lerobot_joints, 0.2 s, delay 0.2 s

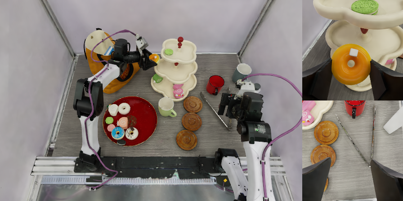R joints -5 37 51 -49 0 0, 213 -320 233, 82 -7 -57, -8 -100 0, 71. L joints -17 122 96 12 53 12, 514 18 213, 33 -93 -16, -94 -33 1, 61. Camera -176 13 961, 50 2 -87, 1 -100 -2
{"right_j1.pos": -5.4, "right_j2.pos": 37.1, "right_j3.pos": 50.8, "right_j4.pos": -48.8, "right_j5.pos": 0.0, "right_j6.pos": 0.3, "right_grip.pos": 83, "left_j1.pos": -16.6, "left_j2.pos": 122.4, "left_j3.pos": 95.8, "left_j4.pos": 11.6, "left_j5.pos": 53.4, "left_j6.pos": 12.0, "left_grip.pos": 70}

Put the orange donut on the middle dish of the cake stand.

{"right_j1.pos": -5.4, "right_j2.pos": 37.1, "right_j3.pos": 50.8, "right_j4.pos": -48.8, "right_j5.pos": 0.0, "right_j6.pos": 0.3, "right_grip.pos": 84, "left_j1.pos": -18.4, "left_j2.pos": 126.1, "left_j3.pos": 99.4, "left_j4.pos": 12.2, "left_j5.pos": 51.6, "left_j6.pos": 11.1, "left_grip.pos": 55}
